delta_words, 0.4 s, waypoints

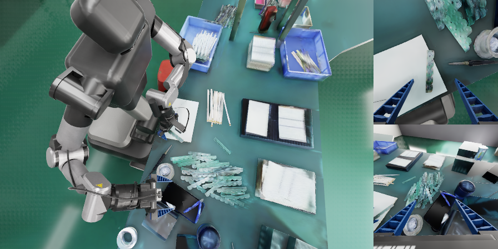R -70 785 7, 80 59 6, 9 -2 -100, 101. L -93 980 353, 15 95 -27, -56 -14 -82, 101. Camera 1038, 0 93 38, 100 0 0

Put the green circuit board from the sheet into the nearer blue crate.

L left 9 down 3 away 18 tipaway 9 cw 9 tipright 2
